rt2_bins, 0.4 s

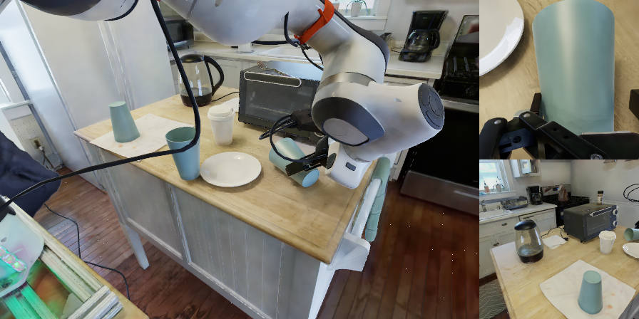R 551 -398 32, 34 61 -72, 87 -49 0, 88. Camera 11 -564 405, 70 47 -53, 54 -84 -3

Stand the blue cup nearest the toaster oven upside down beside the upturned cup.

0 128 128 128 128 128 128 0
